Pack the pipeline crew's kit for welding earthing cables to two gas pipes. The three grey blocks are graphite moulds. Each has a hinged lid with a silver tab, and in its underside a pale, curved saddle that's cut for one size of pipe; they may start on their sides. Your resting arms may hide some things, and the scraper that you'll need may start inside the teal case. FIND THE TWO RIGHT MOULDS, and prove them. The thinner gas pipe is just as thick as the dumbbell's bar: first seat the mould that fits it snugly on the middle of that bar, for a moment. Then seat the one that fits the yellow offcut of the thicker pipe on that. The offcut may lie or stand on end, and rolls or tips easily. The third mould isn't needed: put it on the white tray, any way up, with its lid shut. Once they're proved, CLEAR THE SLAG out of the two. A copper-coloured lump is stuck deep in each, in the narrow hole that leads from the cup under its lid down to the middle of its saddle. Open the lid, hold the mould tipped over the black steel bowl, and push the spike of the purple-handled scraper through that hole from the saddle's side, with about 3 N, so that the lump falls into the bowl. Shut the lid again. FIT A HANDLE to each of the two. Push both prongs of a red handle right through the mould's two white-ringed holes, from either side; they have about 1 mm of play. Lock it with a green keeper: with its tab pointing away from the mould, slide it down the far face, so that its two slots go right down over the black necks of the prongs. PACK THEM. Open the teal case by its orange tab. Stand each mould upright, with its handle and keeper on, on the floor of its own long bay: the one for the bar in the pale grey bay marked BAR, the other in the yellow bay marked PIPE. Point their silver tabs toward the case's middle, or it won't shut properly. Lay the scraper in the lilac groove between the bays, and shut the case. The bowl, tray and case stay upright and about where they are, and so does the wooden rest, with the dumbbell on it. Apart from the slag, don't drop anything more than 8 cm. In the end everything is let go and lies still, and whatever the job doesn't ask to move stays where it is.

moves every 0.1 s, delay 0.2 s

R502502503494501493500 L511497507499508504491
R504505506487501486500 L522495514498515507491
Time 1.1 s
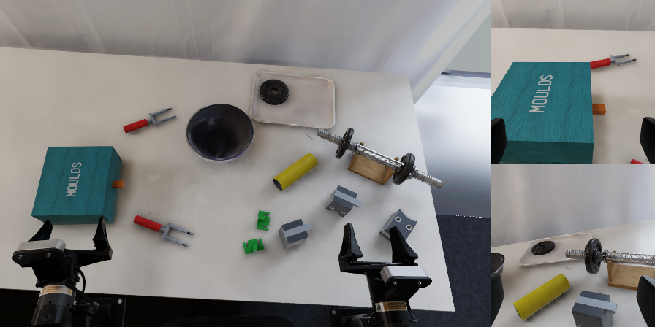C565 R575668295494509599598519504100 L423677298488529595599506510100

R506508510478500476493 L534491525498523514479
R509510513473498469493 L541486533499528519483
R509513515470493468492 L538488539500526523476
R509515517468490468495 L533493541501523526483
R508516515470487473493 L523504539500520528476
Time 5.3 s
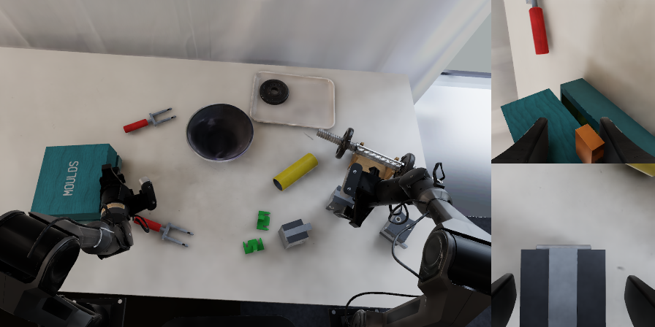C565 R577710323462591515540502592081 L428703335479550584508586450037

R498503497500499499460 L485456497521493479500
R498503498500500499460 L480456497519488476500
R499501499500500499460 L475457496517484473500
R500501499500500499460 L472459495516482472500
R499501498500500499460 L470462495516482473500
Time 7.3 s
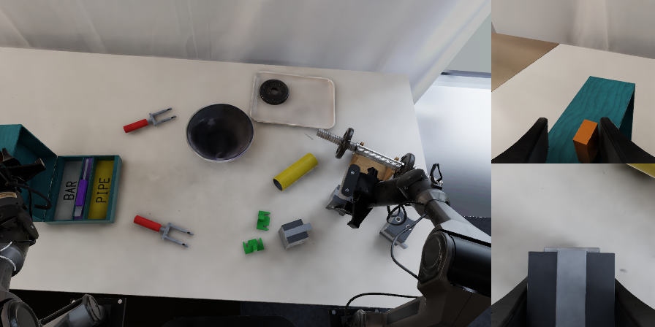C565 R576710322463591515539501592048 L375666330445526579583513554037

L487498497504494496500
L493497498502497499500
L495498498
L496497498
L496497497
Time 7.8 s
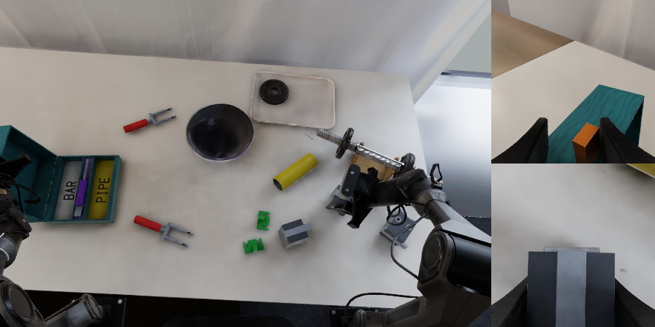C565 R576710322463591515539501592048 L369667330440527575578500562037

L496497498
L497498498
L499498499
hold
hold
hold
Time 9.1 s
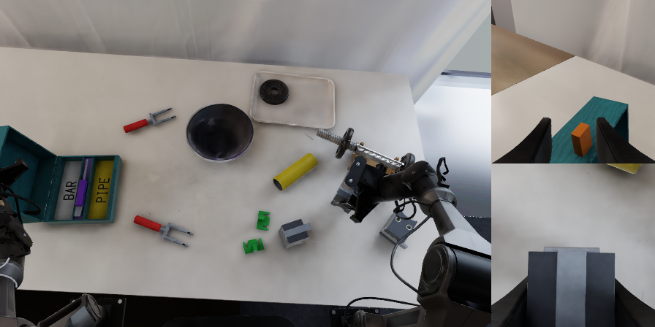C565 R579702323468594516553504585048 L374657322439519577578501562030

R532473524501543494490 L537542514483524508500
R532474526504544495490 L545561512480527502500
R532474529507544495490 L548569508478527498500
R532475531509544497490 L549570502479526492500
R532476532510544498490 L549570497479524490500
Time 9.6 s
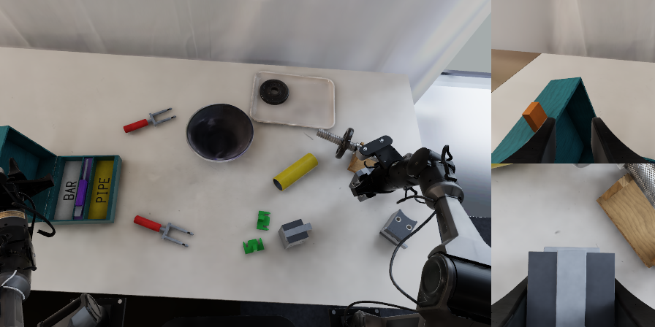C565 R589694329488597522591502540048 L387665325459525588591519537026

R531479534512544499490 L542571494479519486500
R529481534513543500490 L534571492478515484500
R525482530513535500490 L522560493481509485500
R521482527512528500490 L514548493485505488500
R514484520509516499490 L508527496491503493500
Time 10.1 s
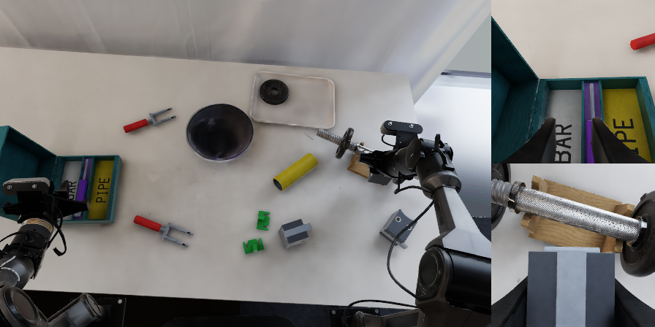C565 R599691338507595531598499480048 L403693323489553584599510507026

R510485515507508499490 L505513499496502497500
R507486511506503498490 L504506499
R506486510505501498490 L504504499
R506486510505500498490 L503504499
R507486509505500498490 L503504499
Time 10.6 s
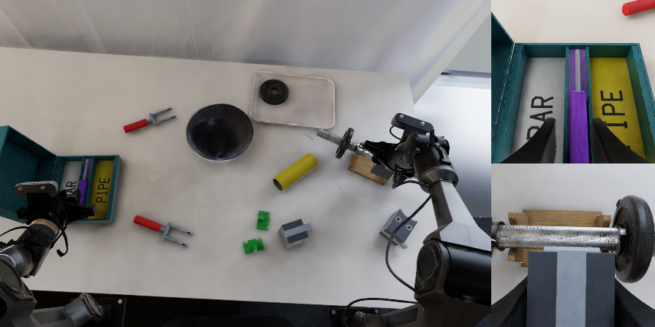C565 R602690341513593534592501462048 L405701322495562579600503504026

R506488508504500498490 L503503499
R504491505503500498490 L502502499
R503494502 L502502499
R501497500 L502502499
R501498500
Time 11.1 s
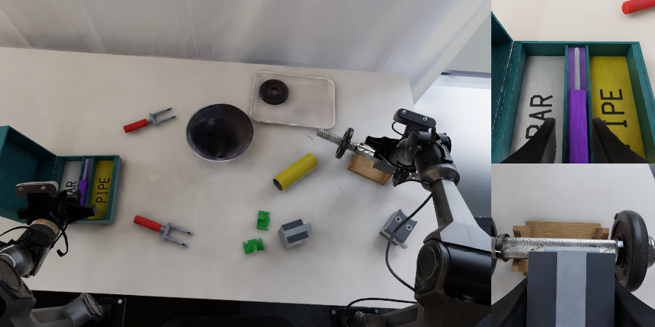C565 R603688343515592537593500462048 L405702322495562578600502504026

R500498500
hold
hold
hold
hold
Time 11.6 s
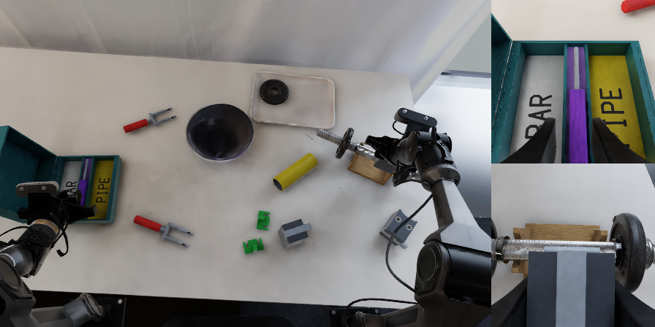C565 R603687344515591538592500462048 L406702322496562578600502504026

hold
R499500511 L501507508
R498500523502501500490 L502513517
R498510522 L499514521500499501500
R498521514 L495510523
R497520507 L494508523
R498514503 L494507521
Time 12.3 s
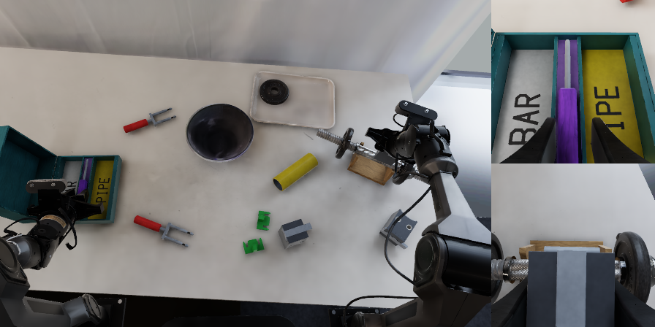C565 R604687349516590540592501460048 L408707325497565576600502503026

R498509500 L495503516
R498511499 L496499510
R498515499 L497497507
R498518498 L497496505
R497519498 L497496505
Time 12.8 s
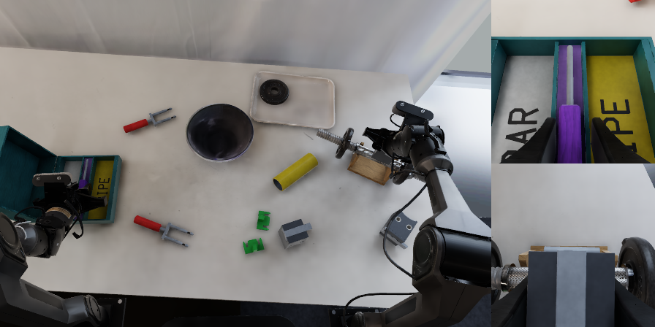C565 R604690351517590541592501460048 L407711330496565576600502503026

R497517498 L497496505
R497516499 L497496504501500500475
R498516499 L498497503500500500475
R498515498 L499499501500500500486
R498513498 L500500499499500500486
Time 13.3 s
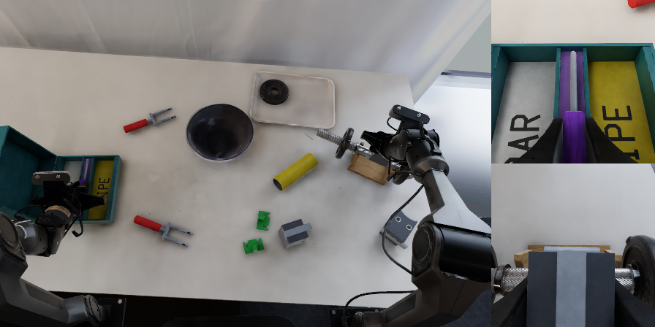C565 R604693351517590541592501460048 L406710331496563577600503503015

R498511499 L500500499499500500486
R498510499
R498509499
R499507500
R499506500
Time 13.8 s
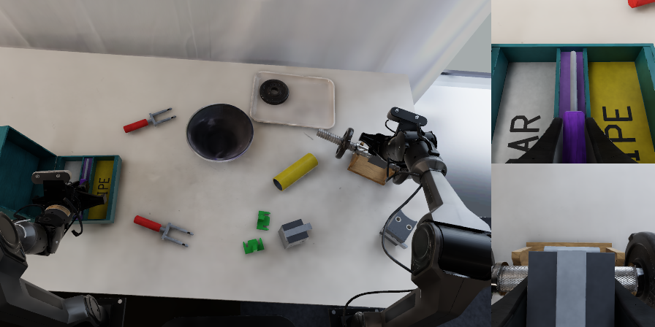C565 R604695351516590540592501460048 L406710331496564577600503503015

R499506500
R499506500
R499506499
R499506499
R499506500
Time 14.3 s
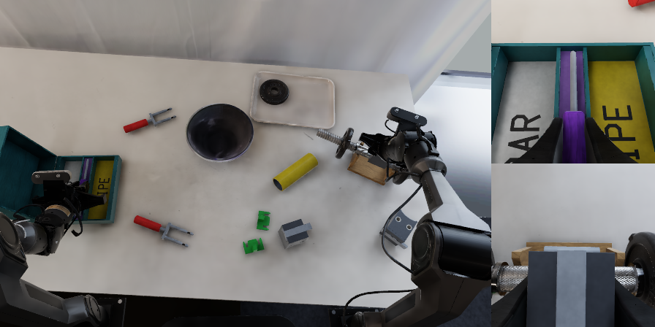C565 R604695351516590540592501461048 L406710331496564577600503503015

R499506499
R499505499
R499506499
R500496501 L500486500
R500487502 L500472500
R496474497497493499490 L500466500
R492463492496486499490 L499468499
R482465484495473498490 L499481498
R475471478495464497490 L498493497
R472482475495458497490 L498500497
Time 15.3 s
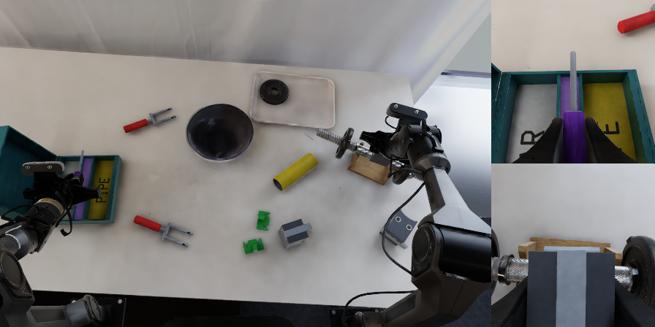C565 R602690350514591538596498471048 L407699332496563578600503502015

R470491472495456498490 L497501498
R469501472495455499490 L498501499
R468507474496455501490 L498501499
R467514476496455503490 L498501499
R466520476497455505490
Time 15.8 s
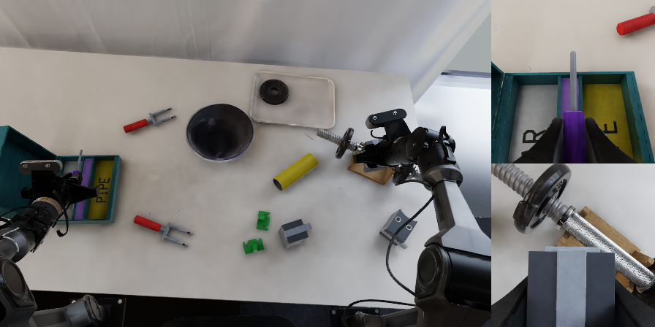C565 R591686343495594535595494530048 L407698332496564577600503502015

R464525476498455507490
R464531476498455509490
R469535480499464509490
R475536483501472509490
R484531489501485507490
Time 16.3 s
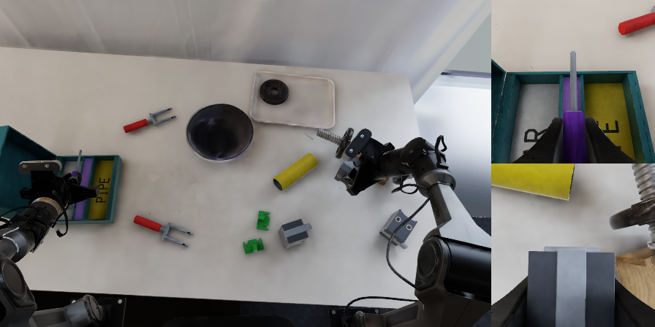C565 R579697335472593521559500580048 L406698332496564577600503503015

R491525495501493505490
R496517499500498504490
R496513499500500504490
R496506497500500504490
R495502496499500504490
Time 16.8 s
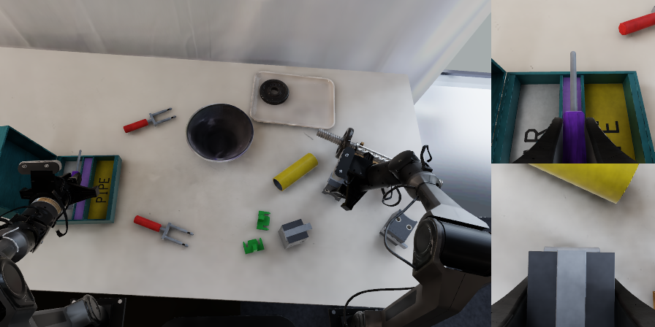C565 R574710333464592516543501590048 L406698332496564577600503503015

R496502495498500503490
R496502495498500503490
R496502495498500503490
R496502495498500503490
R496502495498500503490
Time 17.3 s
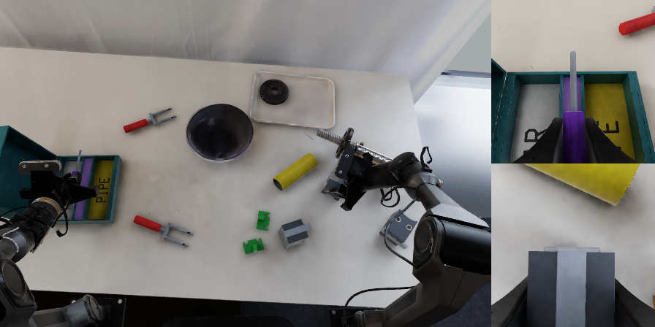C565 R574710333463591518543500590048 L406698332496564577600503503015

R497502496
R497502496
R497502496
R497502497
R498502497498500501533
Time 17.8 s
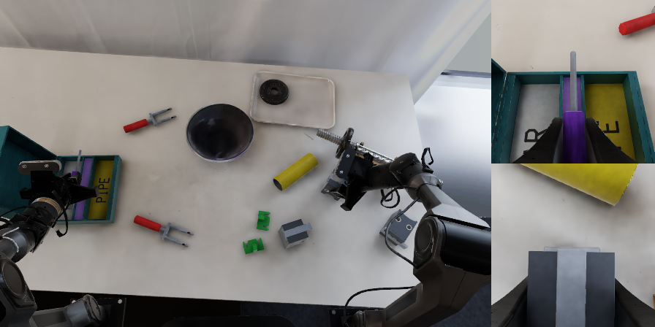C565 R574710333462591518544500590048 L406698332496564577600503503015

R498501497498500501533
R498501497498500500526
R500496502501500500507
R501495504
R502495503
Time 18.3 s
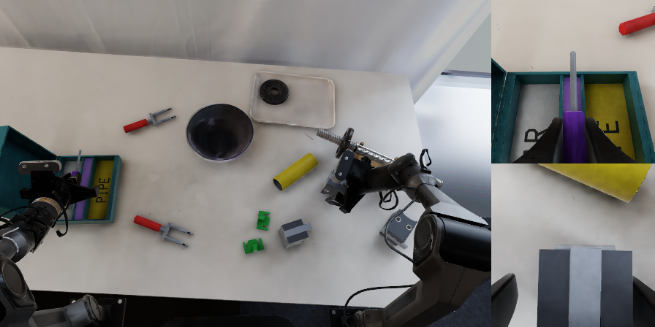C565 R573712332460591515544504590079 L406698332496564577600503503015

R501495503
R506484501
R511472498
R507456489501495497500
R501446482502490494500
R477457471501481489500
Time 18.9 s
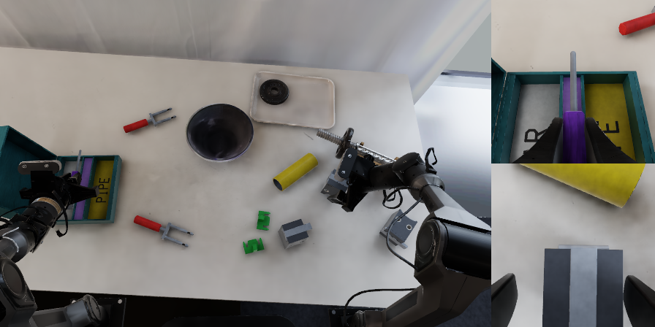C565 R574706331460590516543503590079 L406698332496564577600503503015

R457471463499474486500
R445490455497467482500
R445502448495465480500
R454509445496464477500
R462511445498464476500
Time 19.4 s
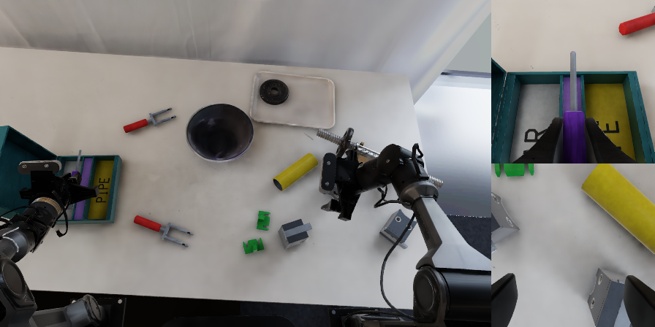C565 R559692319471596504511499599079 L406698332496564577600503503015

R474508455501469479500
R483506466503475483500
R494503482503486490500
R500502493502494495500
R503501499501498498500
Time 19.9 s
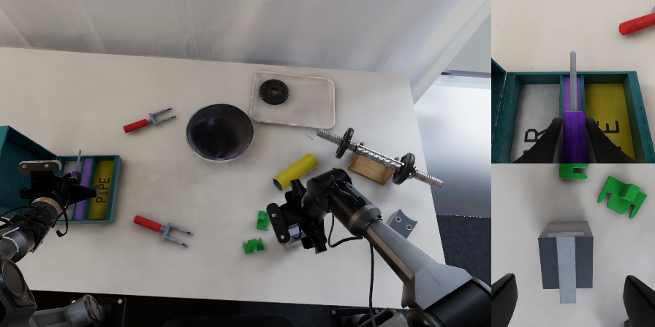C565 R542694300499600495466504594079 L406698332496564577600503503015

R503501500
R503501500
R503501500
R502501500
hold
hold
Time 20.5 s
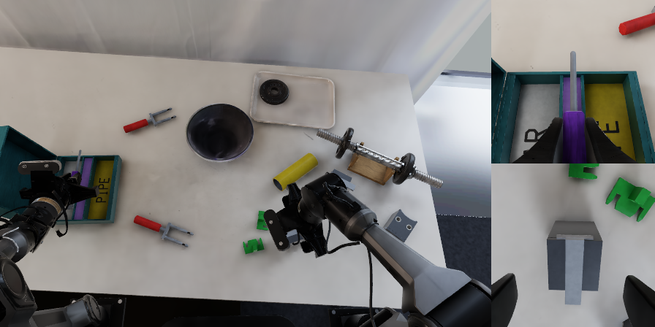C565 R543694299502600496463505593079 L406698332496564577600503503015

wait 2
R499510502
R499519502502500500500
R499526503
R498527504
R498522504
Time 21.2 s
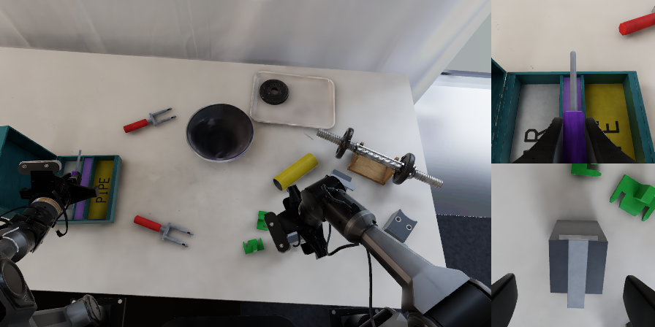C565 R543697299503600496463504593079 L406698332496564577600503503015

R497519503
R498517502
R499515501
R499511501
R499510501
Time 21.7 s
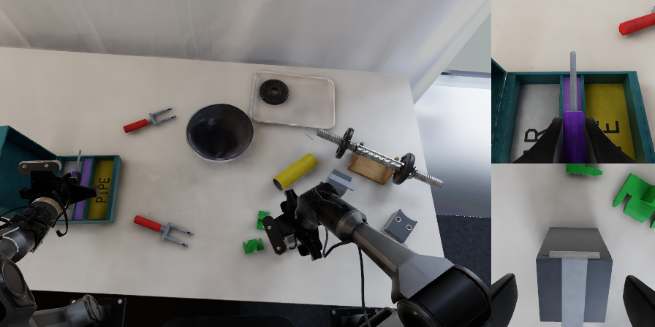C565 R543705300502600497463503593079 L406698332496564577600503503015

R499511501
R499512501
R499512501
R499509501
R499506500
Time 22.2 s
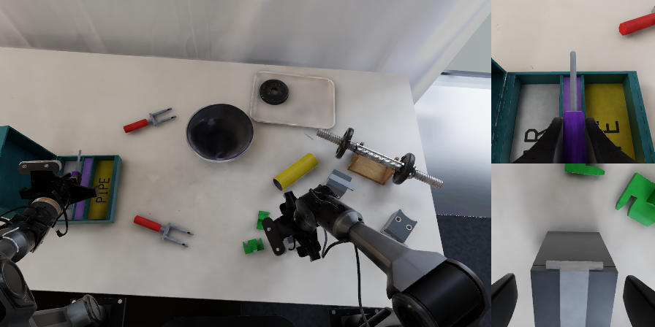C565 R543708300502600497463503593079 L406698332496564577600503503016

R499504500
R499504500
R499503500500501500460
R499503500500501500460
R500503500500500500460
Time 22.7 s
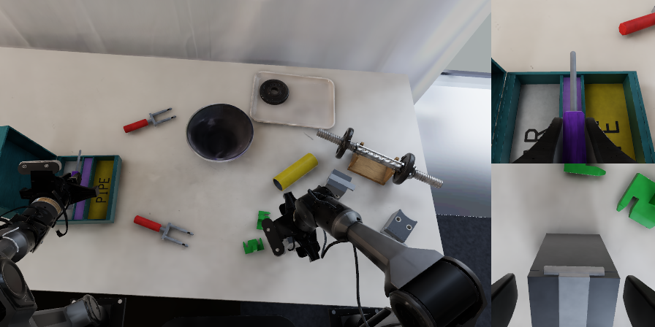C565 R543709300502600498463503593072 L406698332496564577600503503016

R500502500500500500460
R500502500500500500460
R500502500500500500460
hold
hold
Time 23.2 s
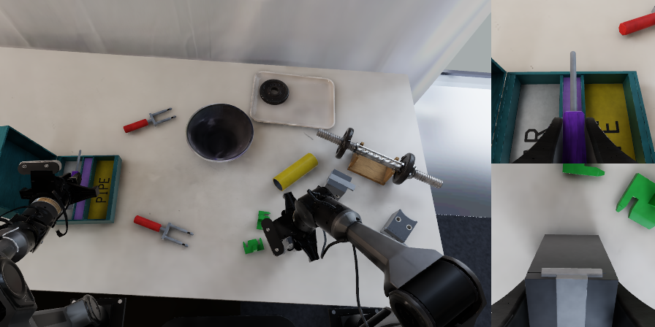C565 R543710300502600498463503593048 L406698332496564577600503503016

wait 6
R500490501
R500477501
R500460512502511501490
R499445525504521504490
R500448537505532506490
R504456542505538507490
R507468543504542507490
R509477543502543507490
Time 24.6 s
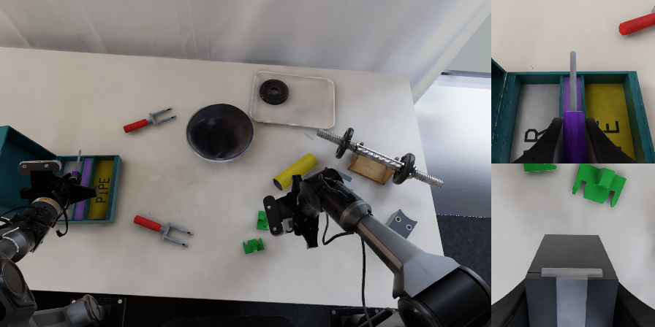C565 R543696308500600501485499599048 L406698332496564577600503503016

R512486543500544507490
R514490543499544507490
R516496542497543507490
R517500542497542506490
R515500533497534505490
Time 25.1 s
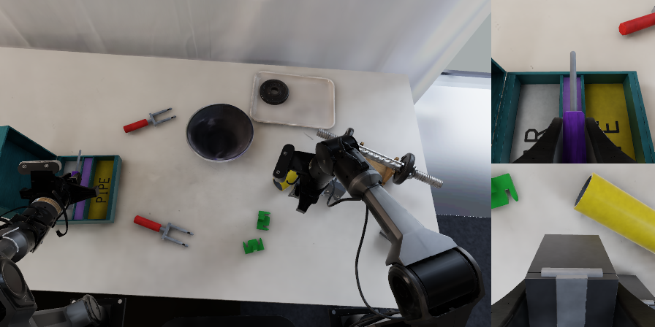C565 R549692325496600505543497590048 L406698332496564577600503503016

R512499526498527505490
R507495515499516504490
R502492508500508503490
R500490504501503502490
R499490503501502502490
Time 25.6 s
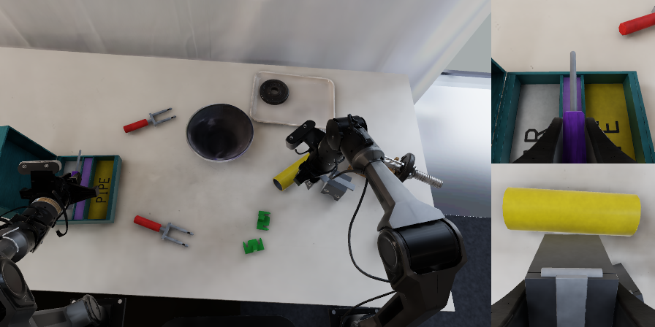C565 R555696335495600502574502567048 L406698332496564577600503503016

R499490503502502502490
R499490503502502502490
R499491503
R499492502
R500494501
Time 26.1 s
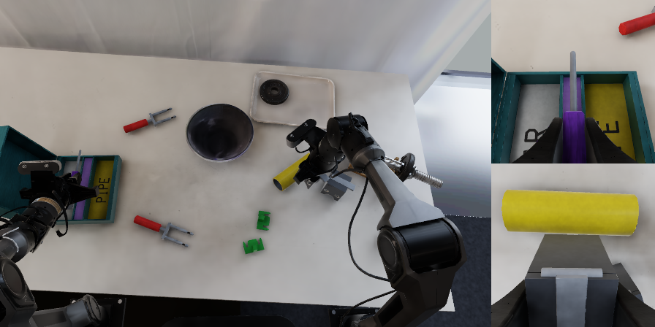C565 R555695335494600502575503566048 L406698332496564577600503503016

R500497500
hold
hold
hold
hold
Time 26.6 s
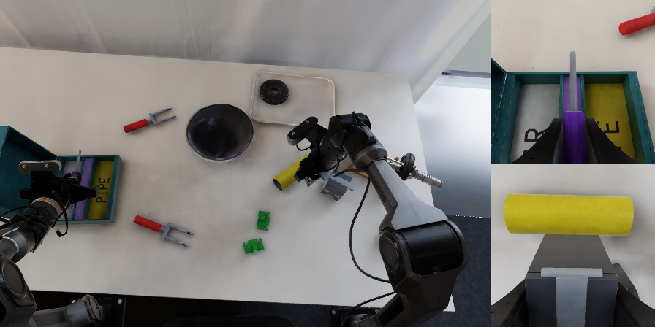C565 R555693336493600504576503565048 L406698332496564577600503503016

R491501510
R483501518499500501490
R483502517
R485511511
R489518505
R491519504
R493514503
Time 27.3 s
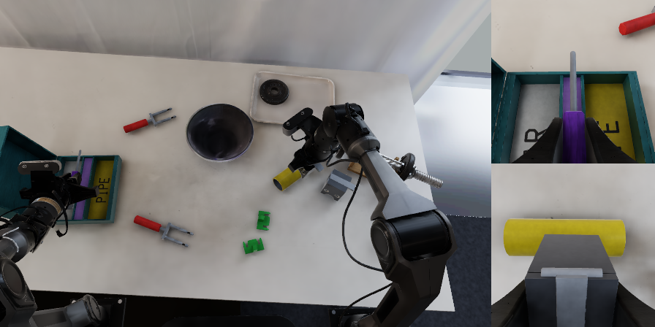C565 R552694341492600504577503564048 L406698332496564577600503503016

R494508503
R495509502
R495512502
R495514502
R495516500
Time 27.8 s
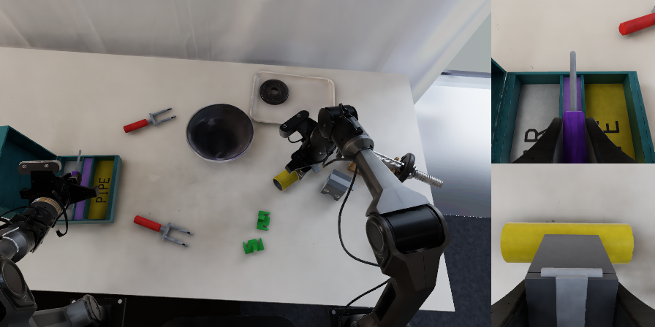C565 R551697342492600503577504564048 L406698332496564577600503503016

R495514499
R495514499
R496515500
R496514500
R496512499
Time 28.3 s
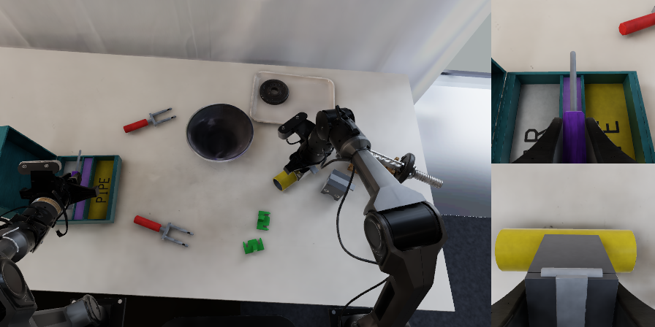C565 R550700343492600503577504564048 L406698332496564577600503503016

R496509499
R496508498
R497507498
R497507498
R497506498
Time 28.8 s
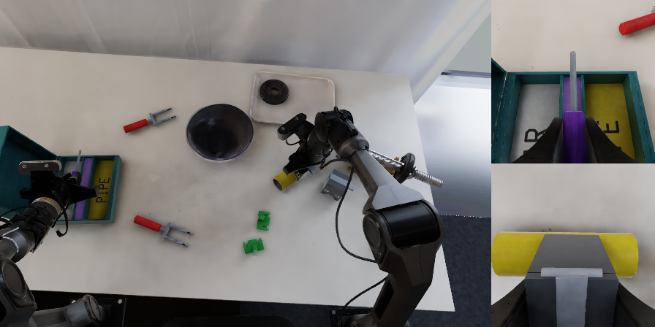C565 R550702343492600504577504564048 L406698332496564577600503503016

R498505498
R498505498
R498504498
R499504498
R499504498
R499504498
R499504498
R499504498
R499501498
R499499498
R499497498
R499495498
R500489497
R500482497
R503470490500497499490
R507457483502494499490
R513462462503485497490
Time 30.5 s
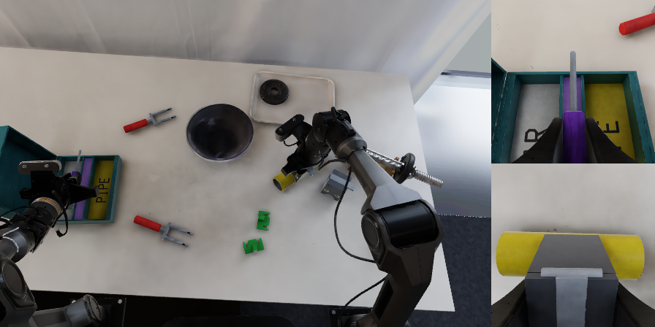C565 R549701342492600502576504565048 L406698332496564577600503503016

R519473443503476495490
R521501436498473494490
R522520440495473493490
R518530460497481495490
R513532477499487496490
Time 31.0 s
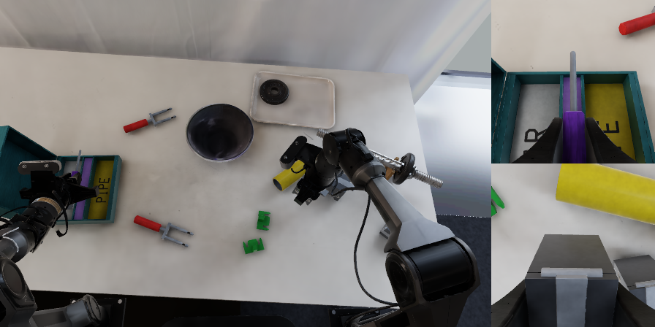C565 R553695321496600497558505581048 L406698332496564577600503503016

R508525494502493498490
R505520502503496499490
R504515505503498499490
R504513505
R504506504
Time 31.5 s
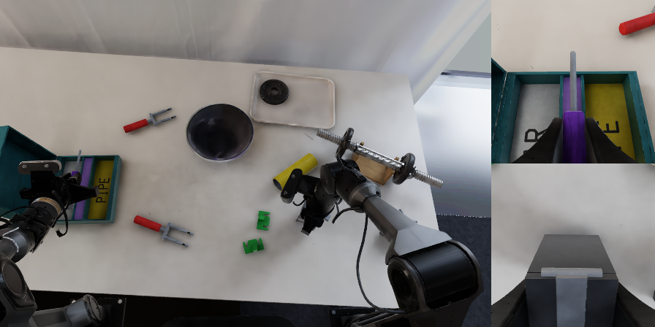C565 R556708311499600493546507588048 L406698332496564577600503503016

R504503504
R504503503
R504503503
R504503503
R505503502
R505503502
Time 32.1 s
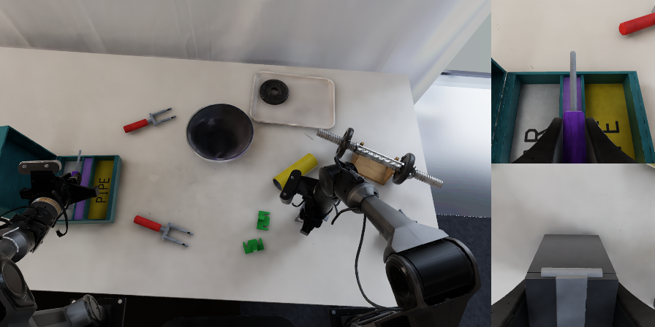C565 R555710312499600494546506589048 L406698332496564577600503503016

R505503502
R505503502
R505503502
R505501502
R505499502
R505500502500499499533
R505500502500499499533
R505500502500499499526
R505499501500499499507
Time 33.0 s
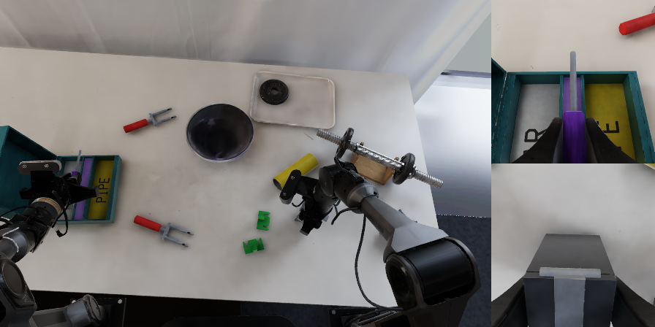C565 R555710312499600494546506589053 L406698332496564577600503503016

R505498501
R504499501
R503499501
R503486501
R502473501
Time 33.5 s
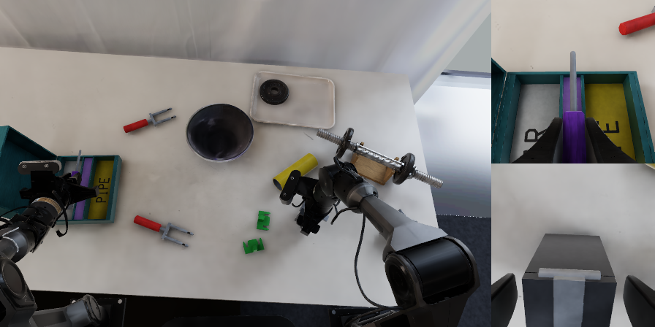C565 R556710312499600494545505589080 L406698332496564577600503503016

R501460494501494495500
R501452487502488490500
R503465478503478483500
R504481473504472479500
R506491476507468477500
